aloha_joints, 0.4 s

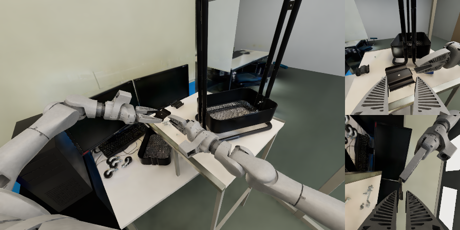R joints -27 -37 -60 -111 -62 -7 1, 562 185 145, 61 79 0, -14 10 99, 21. L joints 52 66 -8 -98 -41 20 -59, 578 264 149, 50 -73 -46, -84 -53 -7, 72. Base. Head 13 36. Camera 46 35 547, 79 22 -58, 20 -98 -9
[0.909, 1.155, -0.146, -1.709, -0.719, 0.354, -1.037, 0.60, -0.474, -0.641, -1.049, -1.939, -1.085, -0.127, 0.018, 0.18, 0.000, 0.000, 0.000, 0.224, 0.633]

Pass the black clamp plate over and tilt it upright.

[0.910, 1.161, -0.142, -1.708, -0.728, 0.350, -1.032, 0.56, -0.473, -0.637, -1.051, -1.935, -1.088, -0.126, 0.016, 0.17, 0.000, 0.000, 0.000, 0.224, 0.634]
